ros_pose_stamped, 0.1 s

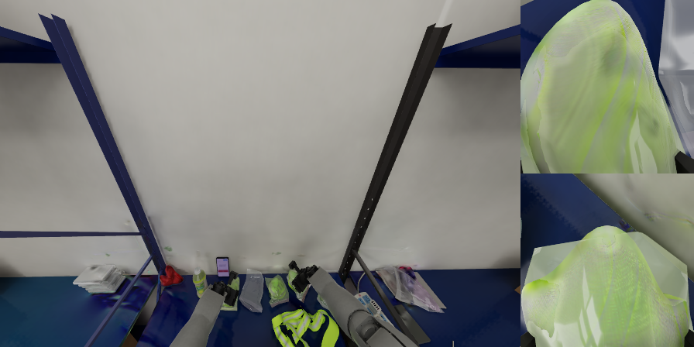R 680 -161 27, 32 31 -89, 69 -72 0, 66. L 611 228 25, 38 -17 -91, -40 -92 0, 66. Base. Camera 146 61 1008, 91 0 -42, 1 -100 0
right_pose: {position: {x: 0.6801, y: -0.1610, z: 0.0271}, orientation: {x: -0.904, y: -0.362, z: -0.213, w: 0.086}}
right_gripper: {position: 0.0661}
left_pose: {position: {x: 0.6110, y: 0.2285, z: 0.0247}, orientation: {x: 0.957, y: -0.197, z: 0.208, w: 0.045}}
left_gripper: {position: 0.0661}
base: {forward: 0.0000, left: 0.0000, turn_left: 0.000}

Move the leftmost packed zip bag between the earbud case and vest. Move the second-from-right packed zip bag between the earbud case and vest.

right_pose: {position: {x: 0.6803, y: -0.1613, z: 0.0272}, orientation: {x: -0.904, y: -0.362, z: -0.213, w: 0.086}}
right_gripper: {position: 0.0600}
left_pose: {position: {x: 0.6110, y: 0.2285, z: 0.0246}, orientation: {x: 0.957, y: -0.197, z: 0.208, w: 0.045}}
left_gripper: {position: 0.0594}
base: {forward: -0.0001, left: 0.0000, turn_left: 0.000}
